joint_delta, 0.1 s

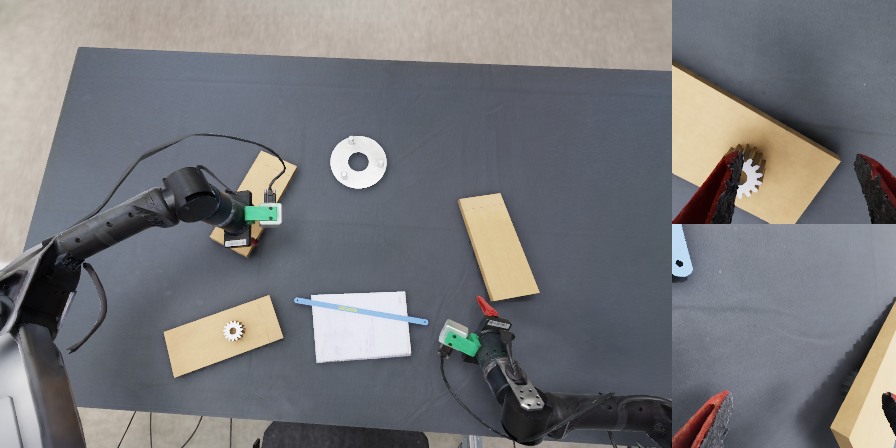R joints -7 115 -29 -90 -84 18, 308 -278 69, 64 5 -76, 74 -29 60, 79. L joints -31 148 -89 5 73 29, 493 176 100, 1 -20 -98, -100 -4 0, 59. Camera 310 -7 872, 24 1 -97, -1 -100 -1

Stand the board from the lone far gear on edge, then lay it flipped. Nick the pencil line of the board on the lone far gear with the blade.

R470484499445509504501 L500500530515517481501
